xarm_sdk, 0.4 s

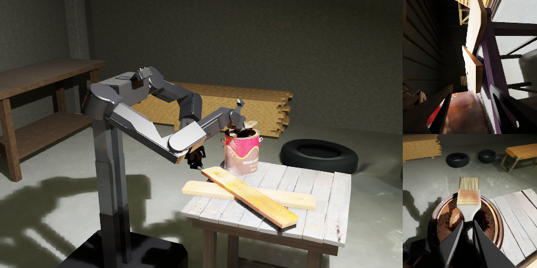R 589 254 227, 22 77 -60, 96 -27 1, 20. L 429 149 57, 79 -58 -18, -14 11 -98, 71. Base. Camera 1117 -1586 888, -35 87 -34, 93 37 0
right.set_servo_cartesian([589.0, 253.5, 226.9, 179.5, -53.1, 74.7])
right.set_gripper_position(169)
left.set_servo_cartesian([429.3, 149.4, 56.9, -100.1, 0.1, -126.4])
left.set_gripper_position(603)
base.move(0.0, 0.0, 0.0)

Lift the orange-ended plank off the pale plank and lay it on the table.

right.set_servo_cartesian([585.3, 256.3, 213.6, 179.5, -52.8, 75.1])
right.set_gripper_position(1)
left.set_servo_cartesian([428.7, 149.5, 54.2, -100.4, -0.1, -126.3])
left.set_gripper_position(613)
